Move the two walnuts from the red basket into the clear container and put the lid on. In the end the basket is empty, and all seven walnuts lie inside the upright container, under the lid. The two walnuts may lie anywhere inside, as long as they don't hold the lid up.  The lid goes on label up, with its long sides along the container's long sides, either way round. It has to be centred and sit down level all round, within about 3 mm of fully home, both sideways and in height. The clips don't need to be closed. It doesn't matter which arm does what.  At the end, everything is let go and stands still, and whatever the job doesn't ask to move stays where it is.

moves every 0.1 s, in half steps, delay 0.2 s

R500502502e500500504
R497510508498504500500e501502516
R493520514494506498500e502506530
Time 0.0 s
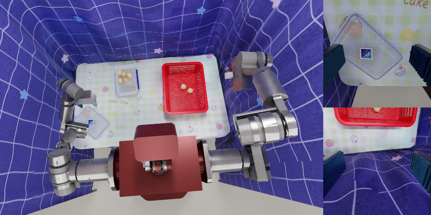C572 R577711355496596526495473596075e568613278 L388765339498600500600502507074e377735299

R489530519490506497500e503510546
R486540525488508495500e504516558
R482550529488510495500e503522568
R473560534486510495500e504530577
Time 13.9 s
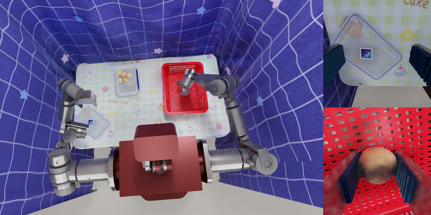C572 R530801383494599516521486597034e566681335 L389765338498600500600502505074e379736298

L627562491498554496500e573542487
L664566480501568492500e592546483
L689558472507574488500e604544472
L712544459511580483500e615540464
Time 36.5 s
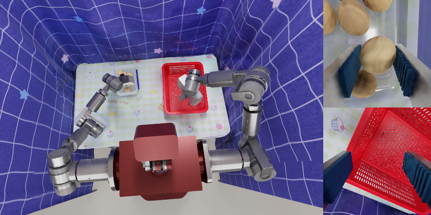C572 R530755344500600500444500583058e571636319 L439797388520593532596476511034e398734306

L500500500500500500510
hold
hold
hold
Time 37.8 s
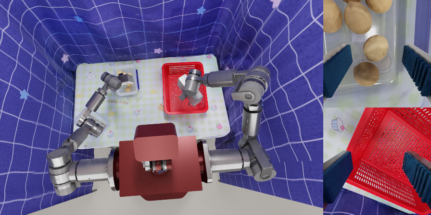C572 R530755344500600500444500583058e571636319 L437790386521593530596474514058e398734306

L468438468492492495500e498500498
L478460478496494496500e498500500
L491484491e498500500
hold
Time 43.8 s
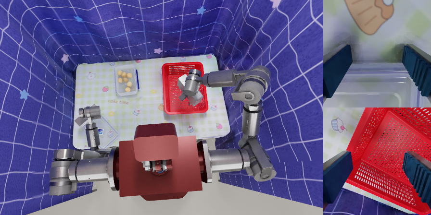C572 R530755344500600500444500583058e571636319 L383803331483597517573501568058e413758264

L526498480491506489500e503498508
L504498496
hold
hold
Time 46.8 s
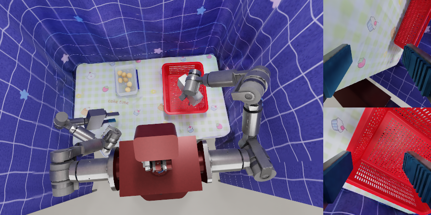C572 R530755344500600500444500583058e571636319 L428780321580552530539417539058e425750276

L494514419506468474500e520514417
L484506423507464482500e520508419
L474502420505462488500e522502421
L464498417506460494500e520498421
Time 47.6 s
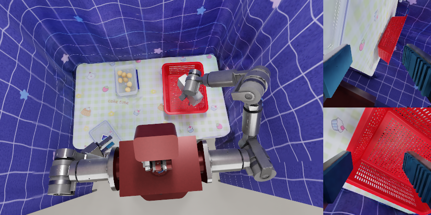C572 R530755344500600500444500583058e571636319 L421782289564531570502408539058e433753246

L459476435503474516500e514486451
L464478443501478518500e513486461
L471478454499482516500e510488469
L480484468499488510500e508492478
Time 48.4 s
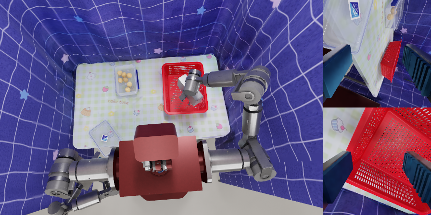C572 R530755344500600500444500583058e571636319 L408774269535538586507408538058e438749230

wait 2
L498502500e500500500
L496504500506500500500e496500498
L492508497512498501500e492502493
L488514497516496501500e489502491
L486520495520496499500e485504489
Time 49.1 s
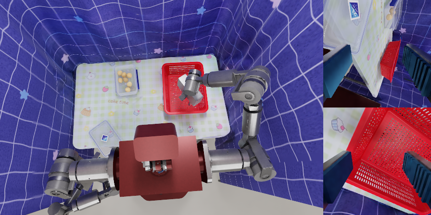C572 R530755344500600500444500583058e571636319 L408775269534534588507406534058e437749229

L484524495522496500500e479504484
L484530493522494500500e477504482
L488536493520492497500e477504484
L491540491518490497500e477504484
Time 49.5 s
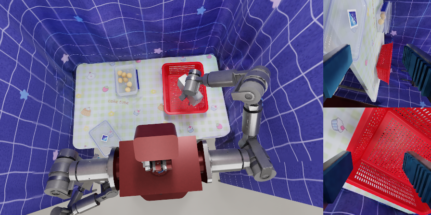C572 R530755344500600500444500583058e571636319 L404780268531519593507402518058e433749226

L495542490516488497500e475502482
L501544488514488497500e475502482
L507546488510488497500e475502484
L511544489506488496500e477502484
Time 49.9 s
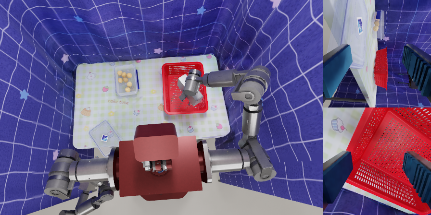C572 R530755344500600500444500583058e571636319 L403788266524507597505400506058e429750223

L515542487504490496500e477500484
L517538485502490496500e477500486
L519532487498492496500e483500491
L519526489498494496500e487500491
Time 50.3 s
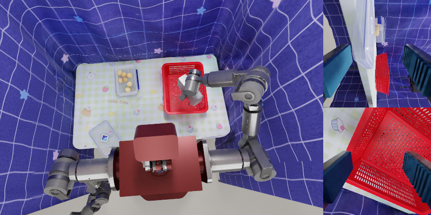C572 R530755344500600500444500583058e571636319 L406798263514502599502400501058e423750220

L513518491e488500493
L508510495e492500495
L502504498e502500500
hold
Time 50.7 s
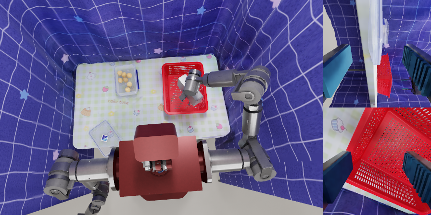C572 R530755344500600500444500583058e571636319 L409802261512502599500400502058e420750218

hold
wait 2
L503502512e515500509
L507502541e536502527
L508500559e549502542
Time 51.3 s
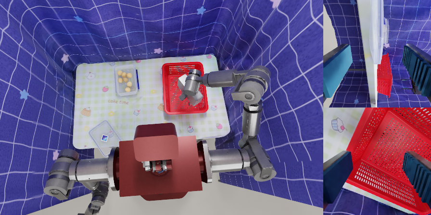C572 R530755344500600500444500583058e571636319 L409802261512503599501400502058e421751219

L506498549e540502535
L503498520e519500515
L502500504
hold
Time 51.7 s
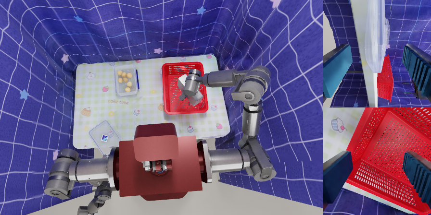C572 R530755344500600500444500583058e571636319 L410802271512502599501400502058e426751224

hold
hold
L500500500498498500460
L500500500498498500460
L500500500500500500464
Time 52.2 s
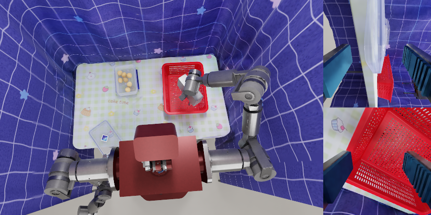C572 R530755344500600500444500583058e571636319 L410802271511503599501400502036e427751224

L500500500500500500477
L500500500500500500480
L500500500500500500480
L500500500500500500480
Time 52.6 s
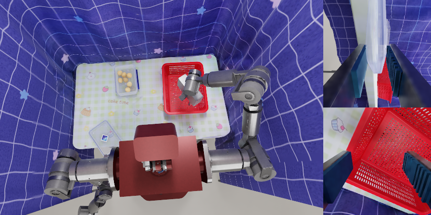C572 R530755344500600500444500583058e571636319 L410802271511503599501400503021e428751224

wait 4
L500500500500500500514
L500500500500500500512
L500500500500500500505
hold
hold
hold
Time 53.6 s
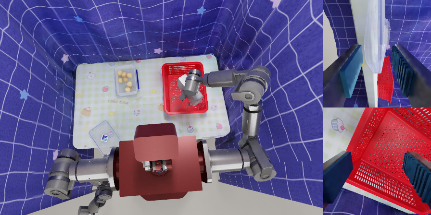C572 R530755344500600500444500583058e571636319 L410802271511503599501400503033e428751225

hold
L498500502
L498500504
L500500506
L498500506
L498500504
L498500504
hold
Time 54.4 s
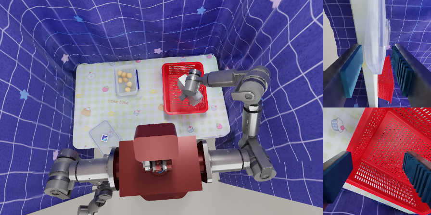C572 R530755344500600500444500583058e571636319 L410802272511503599501400503033e428751225

Le499504512
Le499504510
hold
hold
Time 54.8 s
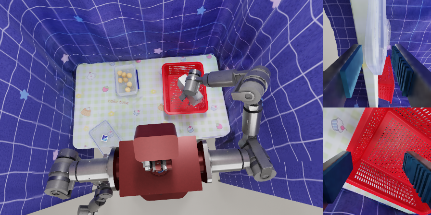C572 R530755344500600500444500583058e571636319 L410802272511503599501400503033e428751226

hold
L500500500500500500467
L500500500500500500467
L500500500500500500479
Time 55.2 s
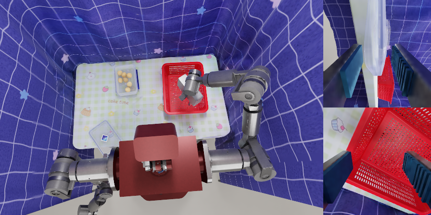C572 R530755344500600500444500583058e571636319 L410802272511503599501400503022e428752226

L500500500500500500479
L502500500500500500479
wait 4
L499494512502500502490e503502510
L499478542509502511490e509508539
L500460576517506517490e513514573
L503444600520506522490e516512605
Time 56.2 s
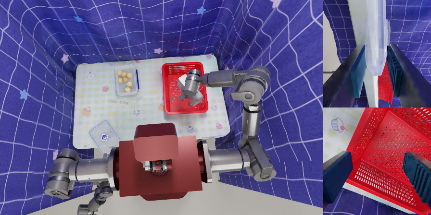C572 R530755344500600500444500583058e571636319 L410800276512501599504400501022e429752232

L510434607518504523490e521502624
L519430604515504519490e524490632
L525432594509502513490e523478626
L530438578506500506490e522470612
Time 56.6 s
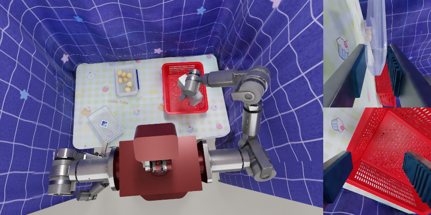C572 R530755344500600500444500583058e571636319 L411787297517491598520403487022e433752253

L528452556e516470583
L518470531e508478551
L507488513e504490522
hold
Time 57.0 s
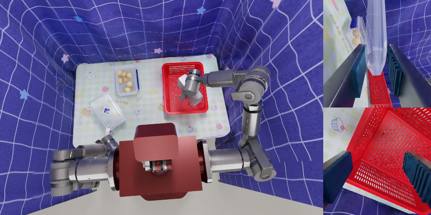C572 R530755344500600500444500583058e571636319 L417777309517489598523404485021e436748271

hold
hold
hold
hold
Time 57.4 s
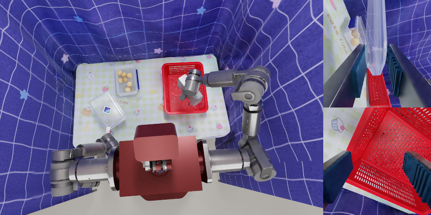C572 R530755344500600500444500583058e571636319 L417777310517489598522404485021e436747274

L501500508498500498490e502498506
L502504528499504492490e499494518
L504506554497510484490e492490531
L508508579495516480490e487484545
L513506599496522478490e482478555
L516504609492526477490e480472561
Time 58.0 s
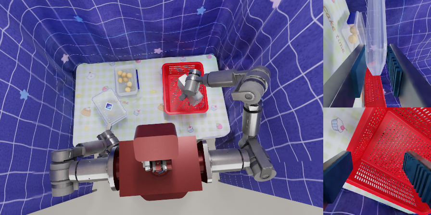C572 R530755344500600500444500583058e571636319 L418778320523490597511401487021e435745280

L519496618489528481490e479464569
L521492618487528485490e479456571
L520488614485528491490e479452567
L516482605482528497490e479448563
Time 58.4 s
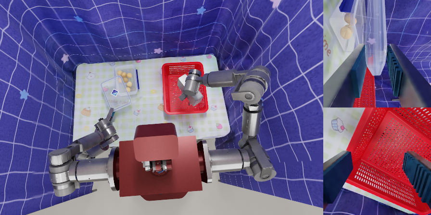C572 R530755344500600500444500583058e571636319 L422779344540493591494400495021e431738293

L509480593484524501490e480448557
L502480578486520505490e481452547
L498482560487516507490e485456537
L497486544489510507490e490466527
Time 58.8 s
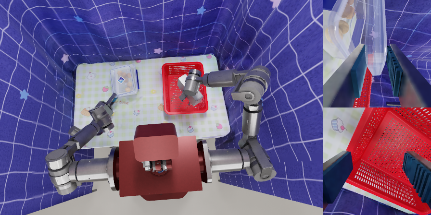C572 R530755344500600500444500583058e571636319 L425776364556504583493401510021e427728304

L498492526494506506490e495478516
L499496510e498492506
hold
hold
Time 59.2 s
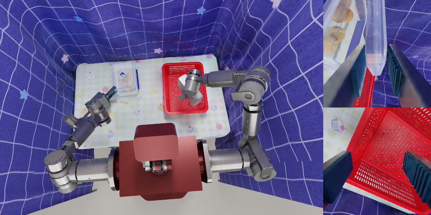C572 R530755344500600500444500583058e571636319 L424774370559511580498401515021e425723309

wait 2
L500508504e496504498
L501522510e490514495
L501524512e488516493
L500514504e492508495
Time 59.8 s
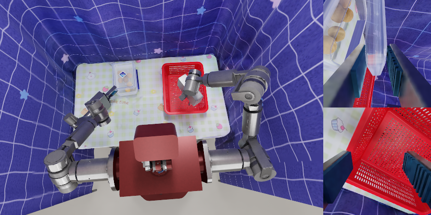C572 R530755344500600500444500583058e571636319 L424775371560510580497401515021e424723308

hold
hold
hold
hold
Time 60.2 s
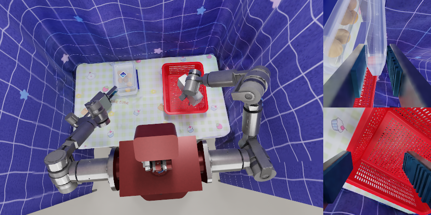C572 R530755344500600500444500583058e571636319 L424777372560511580498401515021e423725308

L502504496e498504498
L503510486e498510494
L501510484e498510494
L501504492e498506496
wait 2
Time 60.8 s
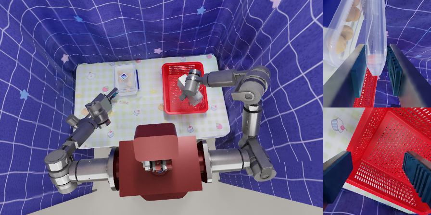C572 R530755344500600500444500583058e571636319 L425779369560510579497401515021e423726307

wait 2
L500496502502500500514
L500492502502500500509
L500496500
hold
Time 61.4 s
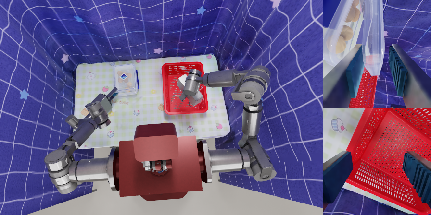C572 R530755344500600500444500583058e571636319 L425778370560510580498401514033e423726307

Le494494506
Le494494506
hold
L499500482e502502498
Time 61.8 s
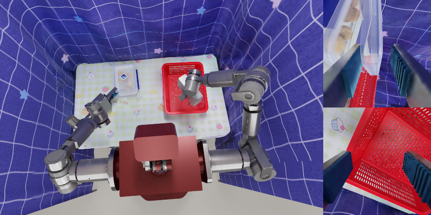C572 R530755344500600500444500583058e571636319 L425778369560510580498401514030e423726307

L500500450e507508492
L500500444e507510490
L502500472e502504496
L500500494
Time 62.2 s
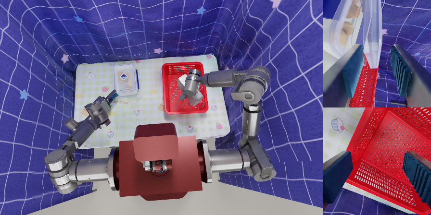C572 R530755344500600500444500583058e571636319 L424778362560510580498401514030e424726307

hold
hold
hold
L495488490e498496504
L483462463e499490508
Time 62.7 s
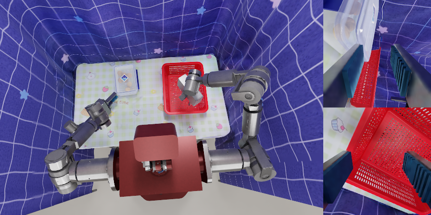C572 R530755344500600500444500583058e571636319 L424778361560510580498401514030e424726306

L480442444e499486510
L487452455e501488508
L495480482e500496504
L498496498
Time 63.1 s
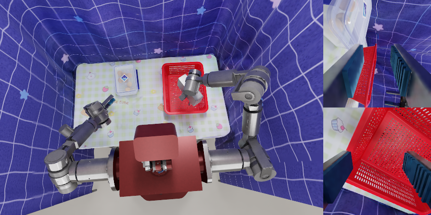C572 R530755344500600500444500583058e571636319 L421769352560510580498401513030e424725307

hold
hold
hold
hold
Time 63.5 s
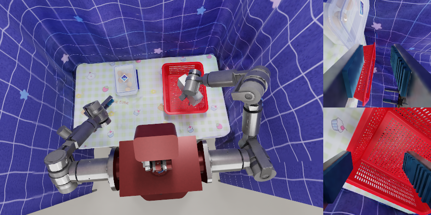C572 R530755344500600500444500583058e571636319 L421768352560509579498401513030e424725308

hold
hold
hold
hold
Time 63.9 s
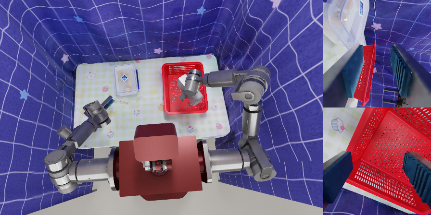C572 R530755344500600500444500583058e571636319 L421768352560509580498401513030e424725308

hold
hold
hold
hold
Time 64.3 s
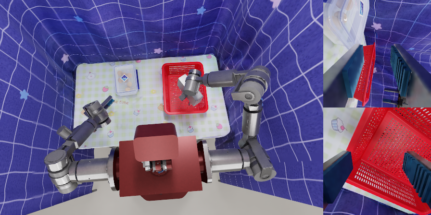C572 R530755344500600500444500583058e571636319 L421768352560509580498401513030e424725308

hold
hold
hold
hold
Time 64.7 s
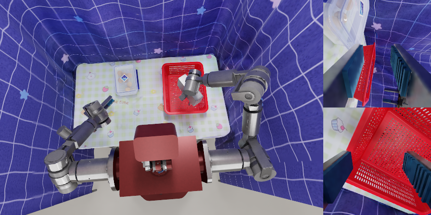C572 R530755344500600500444500583058e571636319 L421768352560509580498401513030e424725308

done
